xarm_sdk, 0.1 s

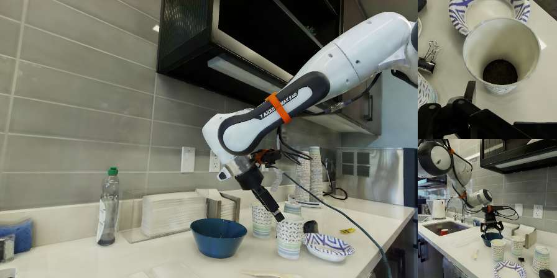R 565 -35 123, -36 -53 -77, -78 62 -6, 83. Camera 232 538 287, 76 -65 8, -66 -75 7
arm.set_servo_cartesian([565.3, -35.4, 122.9, -175.7, -39.5, -131.3])
arm.set_gripper_position(850)

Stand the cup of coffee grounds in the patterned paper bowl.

arm.set_servo_cartesian([578.7, -35.5, 121.3, -179.6, -44.0, -126.8])
